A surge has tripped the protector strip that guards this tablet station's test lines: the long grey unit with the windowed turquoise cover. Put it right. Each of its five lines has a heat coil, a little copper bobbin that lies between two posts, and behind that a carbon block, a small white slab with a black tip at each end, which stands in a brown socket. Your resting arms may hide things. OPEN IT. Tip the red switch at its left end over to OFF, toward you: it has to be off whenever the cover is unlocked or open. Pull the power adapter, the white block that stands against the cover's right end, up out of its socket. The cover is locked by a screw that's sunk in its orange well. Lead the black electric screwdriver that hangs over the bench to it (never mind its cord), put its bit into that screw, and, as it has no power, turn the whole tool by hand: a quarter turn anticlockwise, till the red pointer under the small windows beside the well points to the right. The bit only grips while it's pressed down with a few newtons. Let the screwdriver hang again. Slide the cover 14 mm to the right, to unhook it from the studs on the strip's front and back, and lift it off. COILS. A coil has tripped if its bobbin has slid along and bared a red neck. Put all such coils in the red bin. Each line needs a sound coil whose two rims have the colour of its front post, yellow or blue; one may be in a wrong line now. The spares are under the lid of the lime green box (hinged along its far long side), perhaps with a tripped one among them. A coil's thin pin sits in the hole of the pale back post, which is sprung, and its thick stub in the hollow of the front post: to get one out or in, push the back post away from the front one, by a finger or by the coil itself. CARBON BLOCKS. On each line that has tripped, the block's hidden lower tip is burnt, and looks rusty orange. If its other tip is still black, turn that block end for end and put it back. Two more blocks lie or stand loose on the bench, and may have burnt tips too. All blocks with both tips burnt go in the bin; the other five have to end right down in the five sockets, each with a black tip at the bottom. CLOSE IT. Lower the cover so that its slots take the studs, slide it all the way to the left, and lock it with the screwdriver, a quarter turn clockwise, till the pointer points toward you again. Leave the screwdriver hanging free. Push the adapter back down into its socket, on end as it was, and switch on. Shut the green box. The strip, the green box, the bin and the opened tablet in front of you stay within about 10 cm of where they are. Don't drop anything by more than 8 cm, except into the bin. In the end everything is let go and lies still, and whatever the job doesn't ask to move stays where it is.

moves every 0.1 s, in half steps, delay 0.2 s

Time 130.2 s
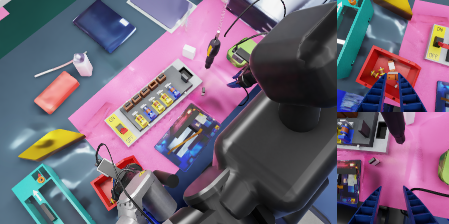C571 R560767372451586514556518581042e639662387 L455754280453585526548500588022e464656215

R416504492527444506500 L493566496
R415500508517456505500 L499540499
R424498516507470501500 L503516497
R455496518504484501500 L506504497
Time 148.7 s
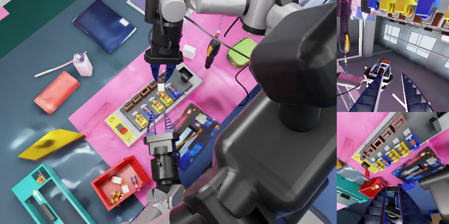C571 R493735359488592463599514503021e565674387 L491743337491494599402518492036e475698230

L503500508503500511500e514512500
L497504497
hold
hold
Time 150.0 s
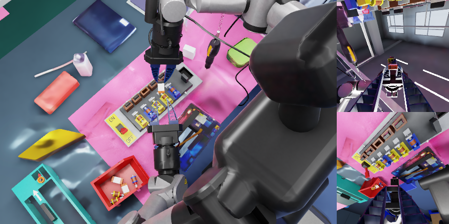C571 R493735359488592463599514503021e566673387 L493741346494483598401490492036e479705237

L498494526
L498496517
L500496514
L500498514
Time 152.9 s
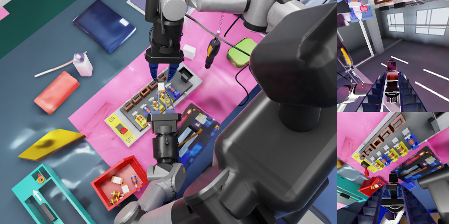C571 R493734359489592463599513503037e566673388 L493739354495482598401490493021e479706242

R514454560 L494506503493506463490
R523476580e525462523 L490510507487514424490
R532496594e528464523 L490506510483512413490
R531504601 L490504510482510414490
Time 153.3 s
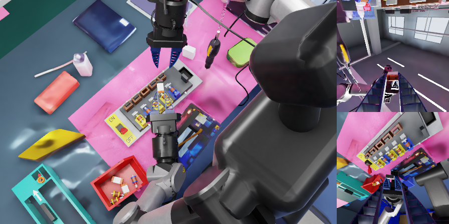C571 R495722367488592463599514504037e567666391 L492741354494485599400502495021e479706242

R526506583 L492502512481506413490
R523504566 L489500512478500416490e484476479
R511500535 L490498513478494416490e491482475
R503498514 L486498512476490414490
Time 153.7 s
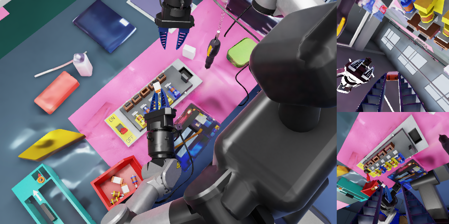C571 R502723386488592463599514503037e571661394 L490743357497505600428569494021e472698240

Re502484504 L488498513476484414490
Re502482504 L486496515476480417490
R502500507 L489496514475476419490
L485496516474470420490
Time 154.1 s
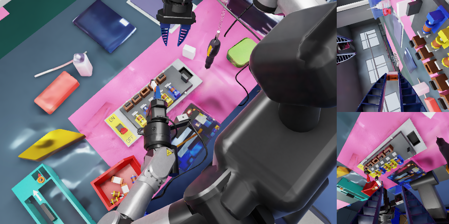C571 R503723388488592462599514502037e572660394 L488745359497526597485595474021e469694238

L488496516472464422490
L488498516471462426490
L488500516471456431490
L485502516471450434490
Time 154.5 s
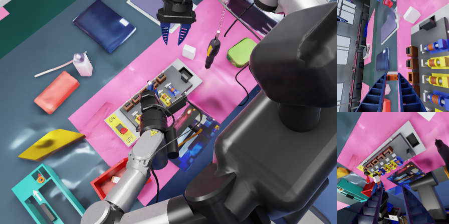C571 R503723389488592463599514503037e572659394 L485746361497544590542582461021e463687243

L489504517473444439490
Re503486503 L485504519473440444490
Re503484503 L485508519475434448490e502494571
R503502506 L481510518475428454490e511500576
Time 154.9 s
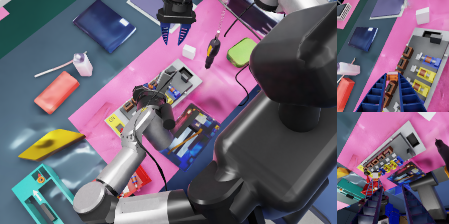C571 R503723388488592463599514503037e572658395 L482749362493568573591535476021e459682256

L482514519478424465490
L484518520479418472490
L489526517484414479490
L486530517487412488490
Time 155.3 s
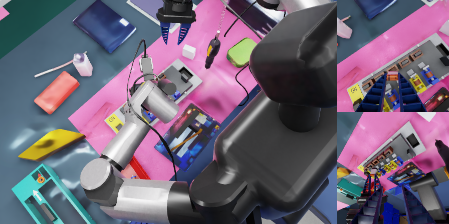C571 R503723389488592463599514503037e572657395 L478753365481584551596504528021e463684271

L495518511493452496490
L500500508499490499490
L496496502
L497498500
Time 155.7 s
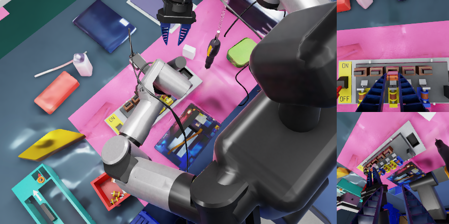C571 R503723389488592463599514503037e572657395 L476758367469589533574500567021e472689284

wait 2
L497502500
L499508501497500500490
L499512499496500499490
L503512500496500496490
L501512499
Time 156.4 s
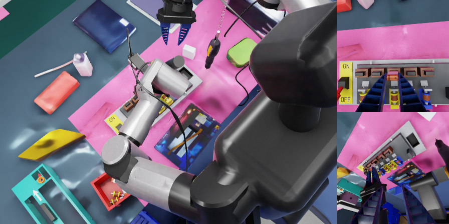C571 R503723389488592463599514503037e572657395 L475759367469590532574501567021e472689285

L501510501
L501510501
L503512500
L503514497
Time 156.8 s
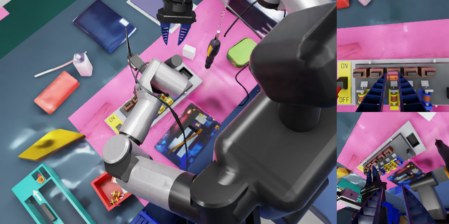C571 R503723389488592463599514503037e572657395 L475761367471590531574501568021e473690285

L503516497
L501516499
L500500500
L500500500
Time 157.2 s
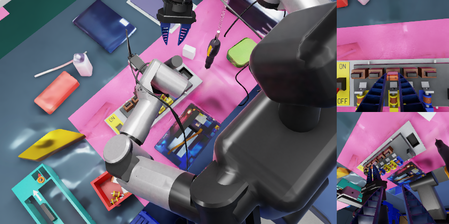C571 R503723389488592463599514503037e572657395 L475763367471590531574501568022e473690285

hold
hold
hold
hold
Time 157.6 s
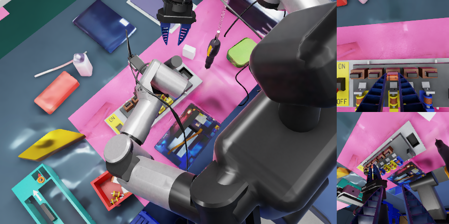C571 R503723389488592463599514503037e572657395 L475763367471591531574501568022e473690285

L501502499
L503502497
L503506497
L503510497
L501510499
L501512499
L501512499
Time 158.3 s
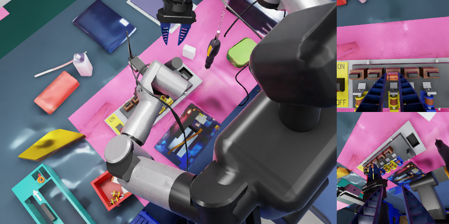C571 R503723389488592463599514503037e572657395 L476764367471590531574501567021e474691285

L503512497
L501512499
L501514499
L501512499
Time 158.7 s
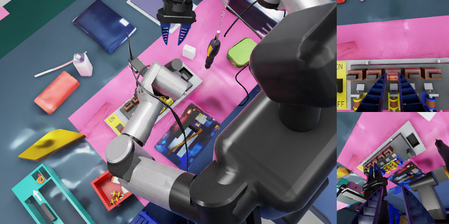C571 R503723389488592463599514503037e572657395 L475766367471590531574501567021e474692285

L503510500
L503512500
L501512499
L500506497
